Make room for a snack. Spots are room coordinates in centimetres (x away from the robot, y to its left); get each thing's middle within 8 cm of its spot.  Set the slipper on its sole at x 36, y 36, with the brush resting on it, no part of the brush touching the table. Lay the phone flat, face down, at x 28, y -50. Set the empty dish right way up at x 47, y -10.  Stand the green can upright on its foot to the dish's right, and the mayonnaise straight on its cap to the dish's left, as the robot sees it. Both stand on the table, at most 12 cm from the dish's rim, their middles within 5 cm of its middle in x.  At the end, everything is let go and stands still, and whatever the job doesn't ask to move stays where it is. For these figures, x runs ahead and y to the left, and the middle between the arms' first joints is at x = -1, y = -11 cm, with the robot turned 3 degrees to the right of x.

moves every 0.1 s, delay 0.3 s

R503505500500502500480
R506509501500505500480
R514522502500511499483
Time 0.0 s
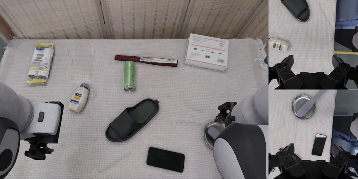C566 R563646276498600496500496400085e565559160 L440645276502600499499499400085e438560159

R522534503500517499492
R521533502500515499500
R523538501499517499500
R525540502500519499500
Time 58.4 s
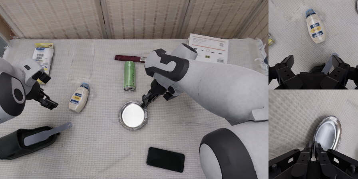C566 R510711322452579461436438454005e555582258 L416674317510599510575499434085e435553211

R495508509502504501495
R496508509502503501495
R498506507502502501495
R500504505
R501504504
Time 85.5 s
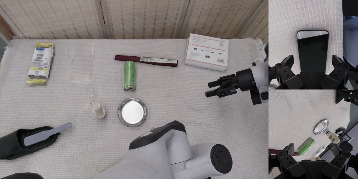C566 R570673325420560499457441431084e581565237 L538710262480598504478500402085e473566225

L502509501
L502508501
L501508501
L501507501
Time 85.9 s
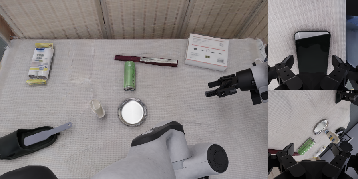C566 R570673325420560499457441431084e581565237 L537714262480598504478499402085e475567227

L501505501
L502503501
L502501501
L502500501
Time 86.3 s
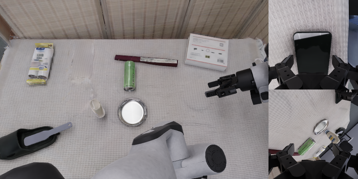C566 R570673325420560499457441431084e581565237 L537716262480598504478499402085e476568228

L502500500
hold
hold
hold
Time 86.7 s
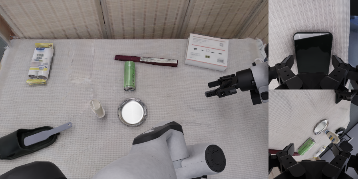C566 R570673325420560499457441431084e581565237 L537716262480598504478499402085e476569228

hold
hold
L500500500500500500460
L500500500500500500460
L500500500500500500460
